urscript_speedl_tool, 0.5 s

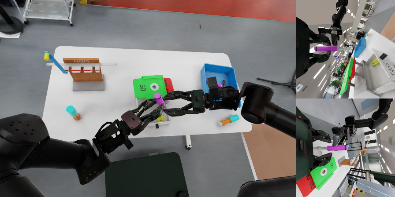R 163 601 240, -91 43 1, 6 10 99, 44. L 142 586 242, 77 0 63, -59 37 72, 24. Camera 850, 15 91 40, 99 -16 0

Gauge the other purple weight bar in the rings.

speedl(in_tool([0.001, -0.003, 0.010, 0.00, 0.00, 0.00]), a=5) # right
rq_move(131) # right
speedl(in_tool([0.000, 0.000, 0.000, 0.00, 0.00, 0.00]), a=5) # left
rq_move(255) # left
